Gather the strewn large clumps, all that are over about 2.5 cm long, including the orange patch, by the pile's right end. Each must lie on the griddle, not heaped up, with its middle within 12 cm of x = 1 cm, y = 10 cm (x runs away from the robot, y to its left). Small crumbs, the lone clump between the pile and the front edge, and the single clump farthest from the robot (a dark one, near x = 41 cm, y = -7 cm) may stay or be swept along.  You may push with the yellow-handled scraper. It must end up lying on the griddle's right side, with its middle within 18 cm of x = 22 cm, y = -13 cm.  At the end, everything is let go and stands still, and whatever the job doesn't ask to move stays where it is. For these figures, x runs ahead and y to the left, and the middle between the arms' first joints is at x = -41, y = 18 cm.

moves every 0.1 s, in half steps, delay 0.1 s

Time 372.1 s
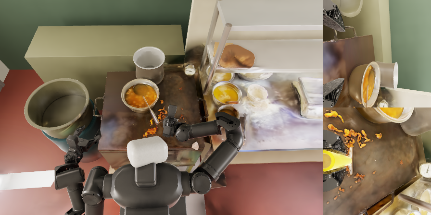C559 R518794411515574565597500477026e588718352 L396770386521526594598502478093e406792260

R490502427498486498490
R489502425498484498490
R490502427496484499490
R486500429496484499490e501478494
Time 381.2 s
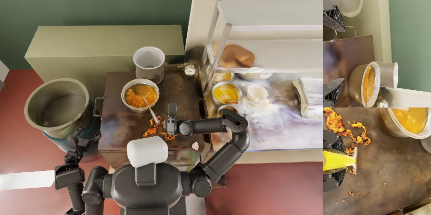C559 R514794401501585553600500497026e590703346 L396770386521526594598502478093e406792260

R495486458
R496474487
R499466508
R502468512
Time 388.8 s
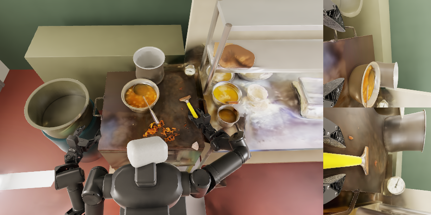C559 R558819444464528589593500537055e602740335 L396770386521526594598502478093e406792260

hold
R501484496
R503470491
R512446478500502502516
R518428462500502502516
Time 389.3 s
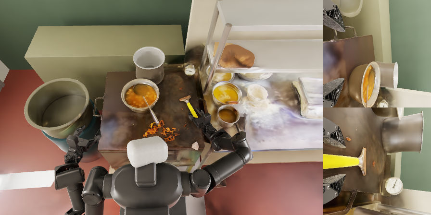C559 R558816442464528589593500538057e604737332 L396770386521526594598502478093e406792260

R526420449500502500528
R526420441502502502520
R521438456502502502519
R513458471502500502511
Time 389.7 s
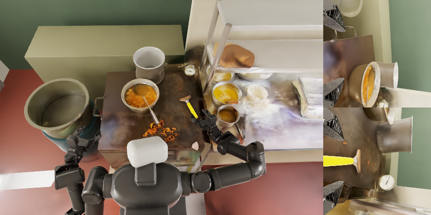C559 R563803433465529589593499537082e613731316 L396770386521526594598502478093e406792260

R504474489502500502506
R502490498
hold
hold
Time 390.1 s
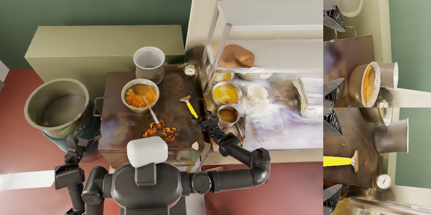C559 R564798429464528589593500537092e615731307 L396770386521526594598502478093e406792260

hold
hold
hold
hold
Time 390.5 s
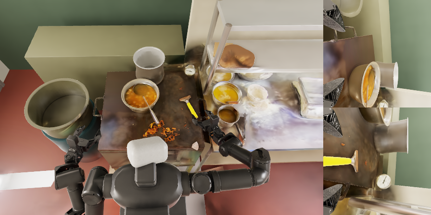C559 R564798429464528589593500537092e615731307 L396770386521526594598502478093e406792260

hold
hold
hold
hold
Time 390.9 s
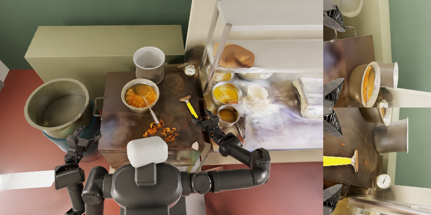C559 R564798429465528589593500537092e615731307 L396770386521526594598502478093e406792260

hold
hold
hold
hold
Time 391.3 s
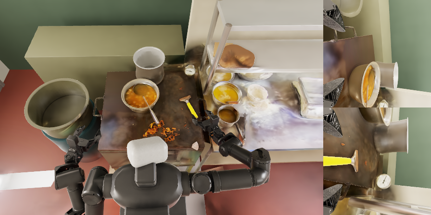C559 R564798429465528589593500537092e615731307 L396770386521526594598502478093e406792260

done
